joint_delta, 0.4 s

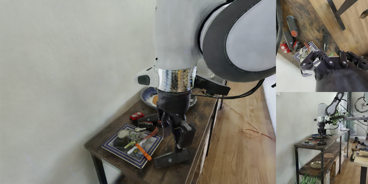R joints 3 13 12 -136 -7 149 -32, 489 142 90, 0 -1 -100, -80 61 0, 59. Camera 378 429 390, 54 -72 -43, -82 -57 -7

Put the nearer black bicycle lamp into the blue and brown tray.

R502506497503495505502501
